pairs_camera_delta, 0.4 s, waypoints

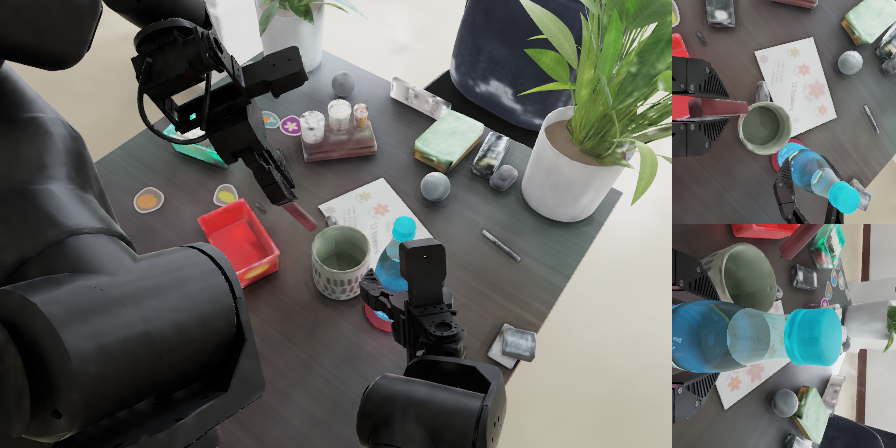R 92 79 820, -15 -29 94, 98 -14 12, 65. L -75 -49 764, 33 51 80, 18 79 -58, 20. Camera 790, 0 -61 -79

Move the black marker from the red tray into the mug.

R: position x=+0 y=+0 z=+0 rotation rx=-0.1 ry=-0.1 rz=+0.0 grip=-40 | L: position x=+60 y=+9 z=-11 rotation rx=-1.7 ry=-3.5 rz=+7.0 grip=-20
